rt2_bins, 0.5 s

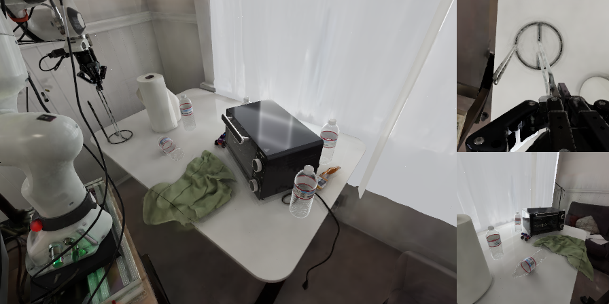R 222 580 271, 0 -1 -100, 93 36 -1, 6. Camera 154 -572 635, 42 66 -62, 81 -58 -7

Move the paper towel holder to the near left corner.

0 128 128 128 128 128 128 254
